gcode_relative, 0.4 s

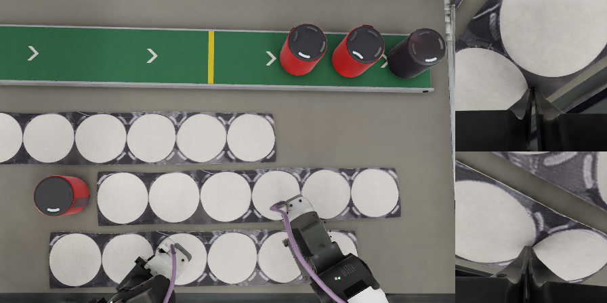R 166 -215 16, 14 5 -99, 45 -89 2, 0. L 119 122 22, 27 -25 -93, -65 -76 1, 5. Camera 303 -12 878, 10 -3 -99, 1 -100 3

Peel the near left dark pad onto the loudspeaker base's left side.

T1 G91 G1 X0.0 Y0.0 Z-0.5
T2 G91 G1 X12.6 Y11.7 Z35.8 A-1.2 B-0.6 C3.5 S0.0
